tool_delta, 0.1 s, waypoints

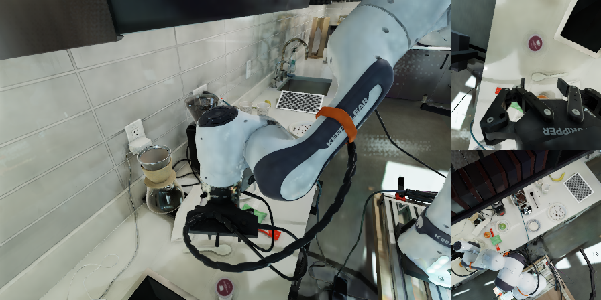R -17 497 343, 0 100 2, -99 0 11, 72. Camera 640, -2 55 83, 100 3 0

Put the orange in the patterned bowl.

R552512499501502503499
